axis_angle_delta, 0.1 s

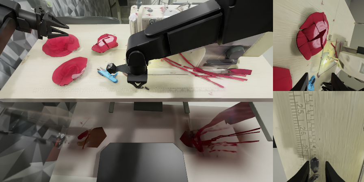R 472 25 22, -2 -1 -100, 100 -5 -1, 21. L 681 334 125, 29 -80 -53, 18 -50 85, 30. Base. Camera 219 27 399, 50 1 -86, 0 -100 -1

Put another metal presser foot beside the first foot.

right position: 0.8 -0.3 4.6; rotation: 0.17 -0.32 -0.93 4.7; gripper: 2.2
left position: 0.0 0.0 0.0; gripper: 3.0
base: 0.0 0.0 0.0
